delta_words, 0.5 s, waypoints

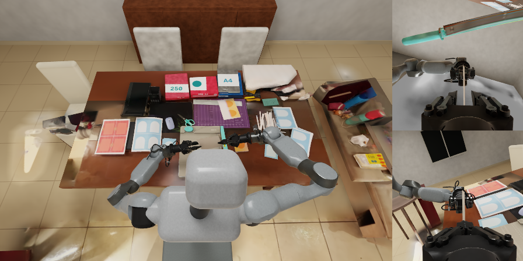R 140 1098 534, -96 29 -4, 4 29 96, 2. L 24 1125 532, 96 -28 4, 4 28 96, 29. Camera 1398, 0 87 49, 100 0 0

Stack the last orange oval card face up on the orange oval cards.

R right 0 tipaway 0 close 2 L left 27 down 8 near 2 tipaway 0 open 11
